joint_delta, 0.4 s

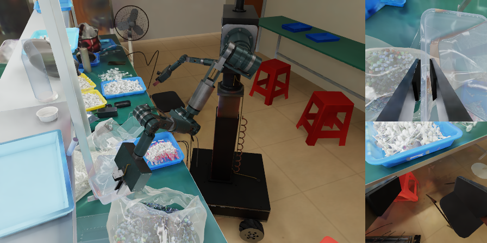R joints -100 78 100 -101 20 46 -9, 596 -419 52, 74 -1 -68, -1 -100 0, 80. L joints -116 -78 39 -101 -1 102 11, 440 811 232, 44 19 -88, 63 -76 15, 12. Torso joints 140. Base. Camera 134 1404 954, 11 -82 -56, -99 -14 0

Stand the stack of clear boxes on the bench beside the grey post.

L572443560467529434389497 B500500500
